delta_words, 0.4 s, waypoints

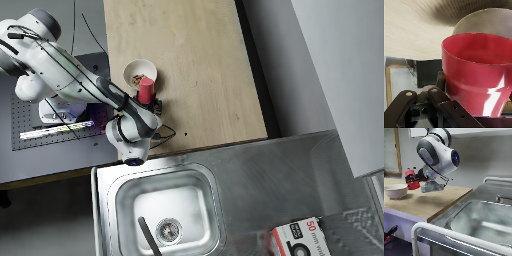R -189 1227 547, 3 39 92, -99 -9 7, 67. Camera 1342, 0 95 31, 100 0 0

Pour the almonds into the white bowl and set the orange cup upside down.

R right 5 down 35 near 29 tipaway 2 ccw 3 tipright 5 close 40
